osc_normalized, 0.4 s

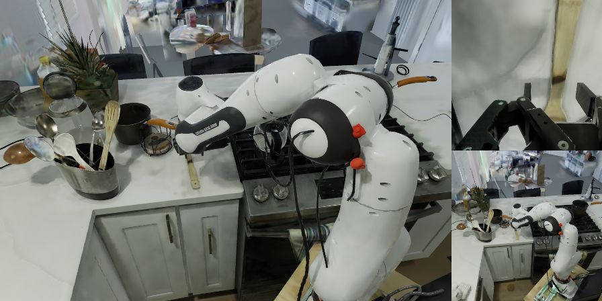R 623 -92 57, 21 -16 -96, 57 82 -1, 53. Camera 6 438 756, 50 -58 -65, -75 -66 0

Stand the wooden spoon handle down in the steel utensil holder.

[0.043, 0.039, -0.023, -0.004, -0.003, 0.013, -0.25]
